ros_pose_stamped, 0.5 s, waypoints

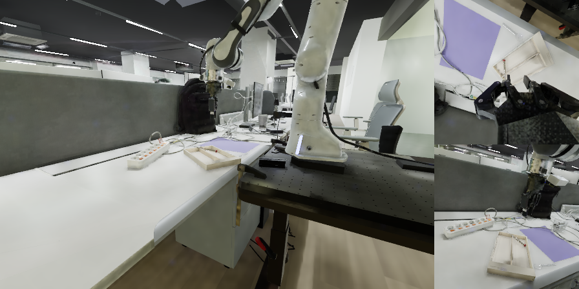R 424 5 207, 5 -3 -100, -37 93 -4, 42. Camera -58 827 300, 47 -85 -24, -87 -49 1
pose: {position: {x: 0.4238, y: 0.0050, z: 0.2072}, orientation: {x: -0.189, y: 0.982, z: -0.018, w: 0.023}}
gripper: {position: 0.0419}

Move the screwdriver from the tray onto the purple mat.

pose: {position: {x: 0.4628, y: -0.0247, z: 0.0787}, orientation: {x: -0.236, y: 0.972, z: -0.001, w: 0.000}}
gripper: {position: 0.0360}
